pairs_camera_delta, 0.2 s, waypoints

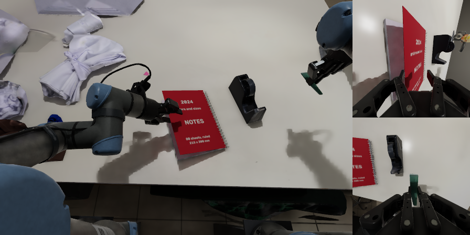R 444 -120 603, 0 47 88, 97 -22 12, 18. L -7 -5 724, 68 17 71, 68 -50 -53, 60. Camera 744, 0 -47 -88

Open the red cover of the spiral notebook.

R: position x=+0 y=+0 z=+0 grip=-18 | L: position x=+29 y=-29 z=-39 rotation rx=-1.0 ry=-4.1 rz=+2.4 grip=+1
